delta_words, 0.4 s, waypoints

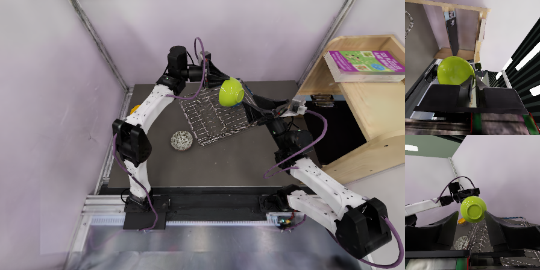R 153 466 403, -50 -51 70, 66 29 69, 68. L 74 450 490, 100 3 3, 3 -99 10, 5. Camera 854, -3 87 49, 100 4 0

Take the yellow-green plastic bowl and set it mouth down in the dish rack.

R right 1 down 14 away 2 tipnear 2 cw 1 tipright 1 close 1 L up 12 near 1 tipaway 1 tipright 1 close 5
